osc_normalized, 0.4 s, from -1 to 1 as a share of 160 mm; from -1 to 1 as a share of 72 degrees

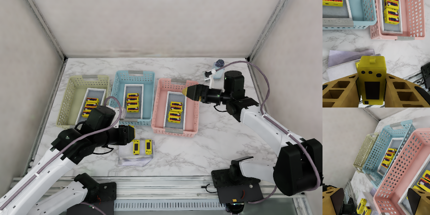R 315 -126 217, 45 83 -32, 39 -50 -77, 82. L 174 123 189, 38 -52 -77, -29 -85 43, 25. Camera -118 41 856, 50 -7 -86, -11 -99 1

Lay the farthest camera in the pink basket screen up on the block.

[0.011, -0.018, 0.000, -0.018, -0.081, -0.009, -0.77, -0.038, 0.045, -0.290, 0.213, 0.195, 0.052, 0.63]
